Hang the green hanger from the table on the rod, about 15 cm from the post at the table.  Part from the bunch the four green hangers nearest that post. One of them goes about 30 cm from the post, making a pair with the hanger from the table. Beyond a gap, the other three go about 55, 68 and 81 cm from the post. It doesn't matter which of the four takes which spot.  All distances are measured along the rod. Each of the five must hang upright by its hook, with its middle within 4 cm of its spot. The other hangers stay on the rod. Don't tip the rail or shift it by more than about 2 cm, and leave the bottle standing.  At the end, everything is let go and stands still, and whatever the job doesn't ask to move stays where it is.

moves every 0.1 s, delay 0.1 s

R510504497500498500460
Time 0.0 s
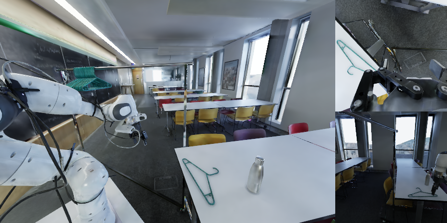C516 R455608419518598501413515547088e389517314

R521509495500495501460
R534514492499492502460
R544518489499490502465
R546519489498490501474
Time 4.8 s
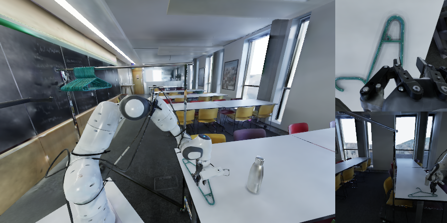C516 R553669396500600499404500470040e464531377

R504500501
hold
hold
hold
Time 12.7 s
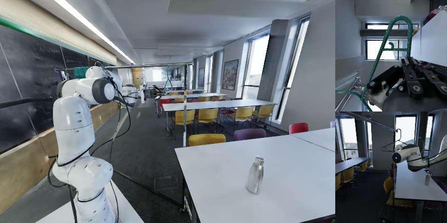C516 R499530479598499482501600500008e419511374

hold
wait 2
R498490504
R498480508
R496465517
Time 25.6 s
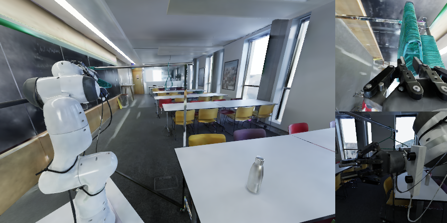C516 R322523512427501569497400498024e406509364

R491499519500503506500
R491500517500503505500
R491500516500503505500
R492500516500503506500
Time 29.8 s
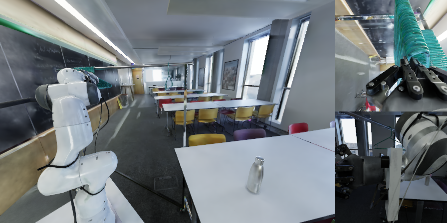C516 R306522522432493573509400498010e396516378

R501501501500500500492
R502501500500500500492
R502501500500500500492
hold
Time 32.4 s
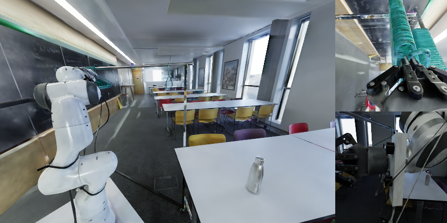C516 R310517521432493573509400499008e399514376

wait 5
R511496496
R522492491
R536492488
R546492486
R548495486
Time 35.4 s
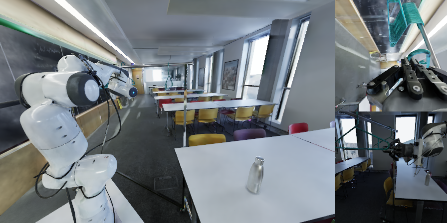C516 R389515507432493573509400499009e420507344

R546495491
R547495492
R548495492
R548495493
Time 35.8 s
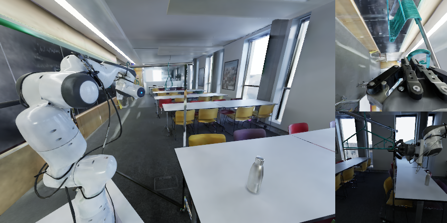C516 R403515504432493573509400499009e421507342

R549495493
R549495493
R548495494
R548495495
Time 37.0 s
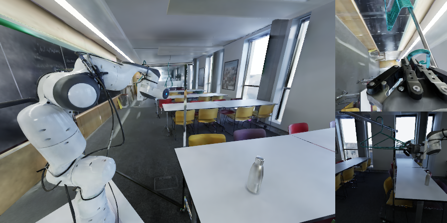C516 R444516494432491573512401498009e425507345

R539496510
R533501513500500497492
R527505515500500497492
R526507516
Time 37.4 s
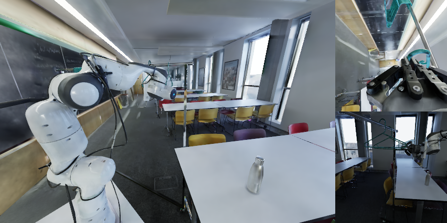C516 R453516493432491573512401499009e426507349

R526506515
R525505514
R522505514
R519506514
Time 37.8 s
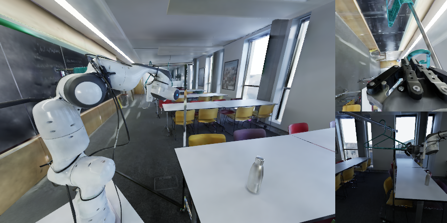C516 R457518494431492572511401499008e427508354

R517508514
R515510514
R514512514
R514513514
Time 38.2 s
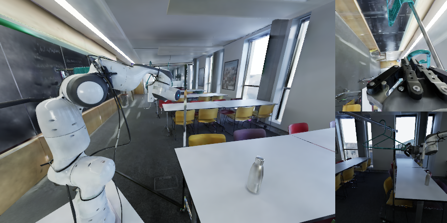C516 R459519495431492572511401499009e428508356

R514512513500502498516
R514511512500502498516
R514511511500502498515
R511506510500501498507
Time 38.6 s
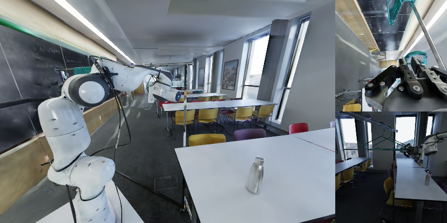C516 R460522496432492573511401500025e428508357

R508501509
R507498508502501498500
R507497508502501498500
R506497507
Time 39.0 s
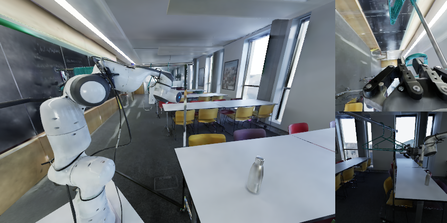C516 R461523497432493573510401500024e428509359

R504497506
R503498504
R501498502
hold
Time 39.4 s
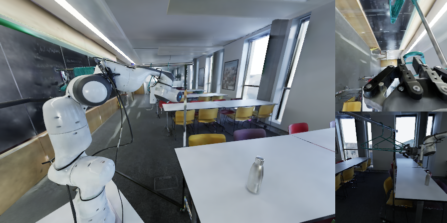C516 R462523498432493573509400499024e429509361

hold
R500499498
R499499498
hold
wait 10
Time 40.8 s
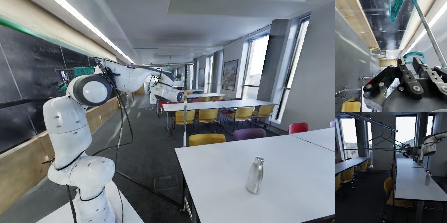C516 R462522498432493573509400498024e429509361

R504501488
R509501477
R506501463
R500503452
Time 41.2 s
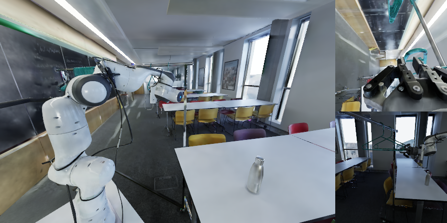C516 R463522496433492573510401498024e429509359

R493504447
R476503456
R463503466
R457505478
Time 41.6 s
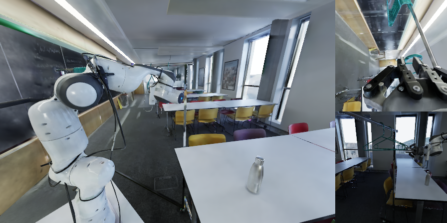C516 R461521482432490573512401498024e427507347

R453507491499500497500
R452508500498501497500
R453508506498501497500
R454507510498502497500
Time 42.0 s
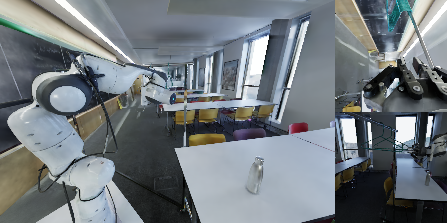C516 R446521481431491572511401498024e424507337

R455505512
R457503513
R457502514
R458502515
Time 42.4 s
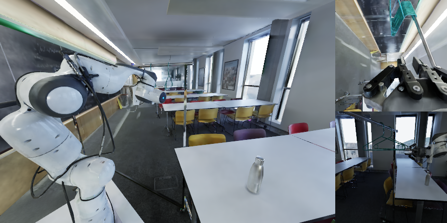C516 R431522484431493572509400499024e421508333

R459502515
R459502515
R459501515
R459501515
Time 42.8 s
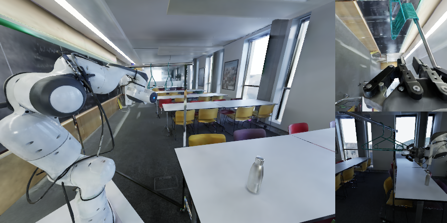C516 R417522488431493572509400499024e420508332

R459501516
R459501516
R460501517
R460501517
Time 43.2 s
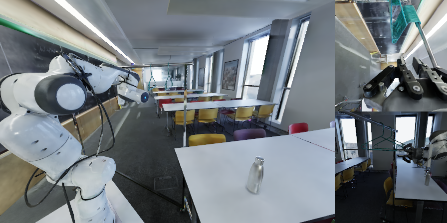C516 R403522492431493572509400499024e418508332

R460501518
R460501520
R460501522
R459501525
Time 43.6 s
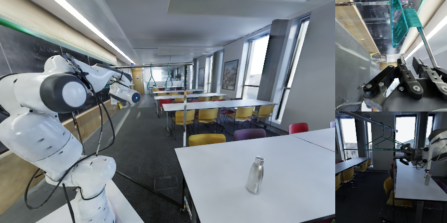C516 R389522494431493572510400499024e417508333

R460500528
R459499530
R459499531
R459499531
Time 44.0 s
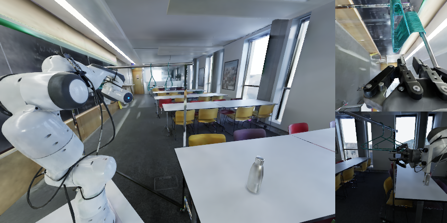C516 R375522497431493572510400499024e416507336

R458499531
R458499531
R458499532
R457499532
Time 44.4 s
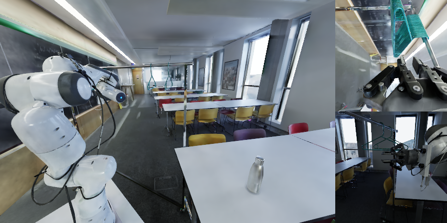C516 R361522501431493572509400499024e414507342

R457499532
R457500532
R456500533
R456500533
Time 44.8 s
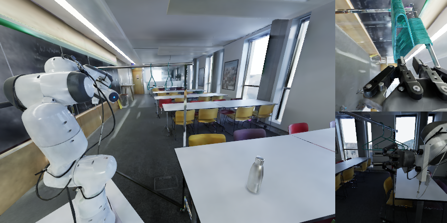C516 R348522505431493572509400499024e411507349

R456500533
R456500533
R460500532
R465500530
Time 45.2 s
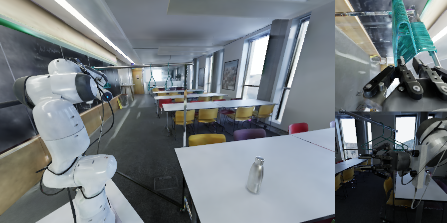C516 R334521510431493572509400499024e409508357

R471500528
R479500525
R484500523
R486500521
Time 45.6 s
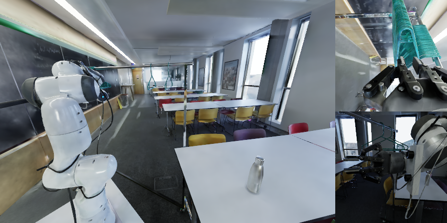C516 R326521513431493572509400499024e406509363

R488500519
R488501518
R489501517
R490502516
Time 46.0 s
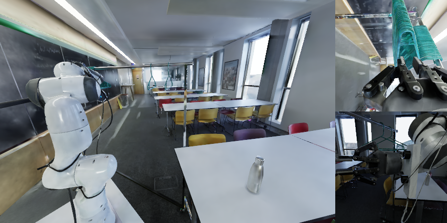C516 R323521514431493572509400499024e405510366

R490502516
R492502515
R495502515
R497502514
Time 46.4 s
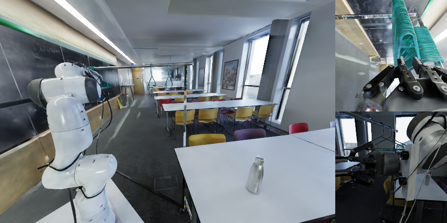C516 R320521515431493572509400499024e405510368

R499502513
R499502512
R499503512
R499502510
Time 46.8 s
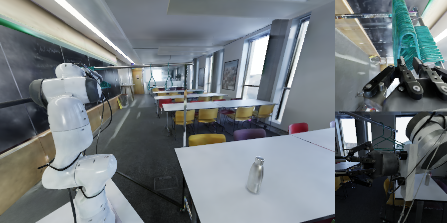C516 R320521517432493573509400499024e404511369

R499502508
R500501505
hold
hold
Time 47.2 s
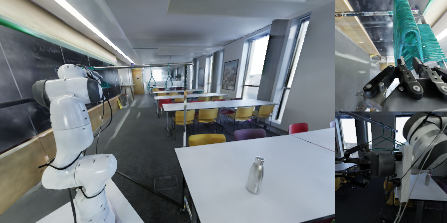C516 R320522519432493573509400499024e404511371

R501499498
R501499497
R501500497
R501500497
R501500498
R501500498
R501500498
R501500498
R492501501
R482501505
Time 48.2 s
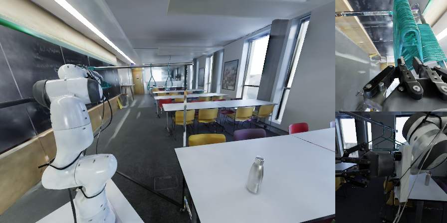C516 R319522519433493574509400499024e403512372

R473502509
R468502514
R469503516
R472503518
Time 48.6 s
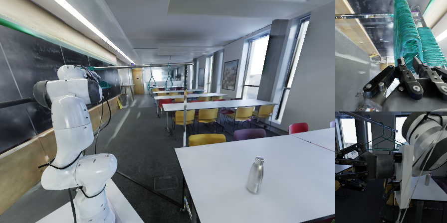C516 R313522518432494573508400499024e402512374

R475502517
R478500516
R484500514
R490500512
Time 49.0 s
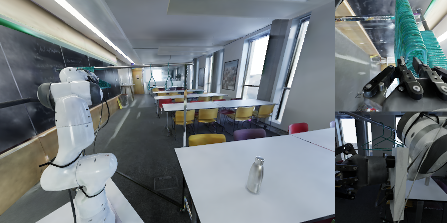C516 R306522520432494573508400499024e399515378

R495500510
R497500509
R498500508
R498500507
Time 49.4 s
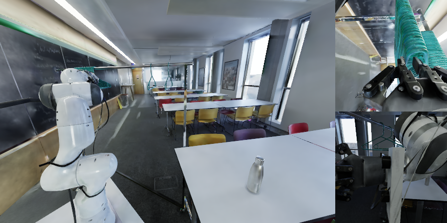C516 R305522522432494573508400499024e398516380

R498501505500500501476
R499501503500500501476
R500500501500500500479
R501499500501500500489
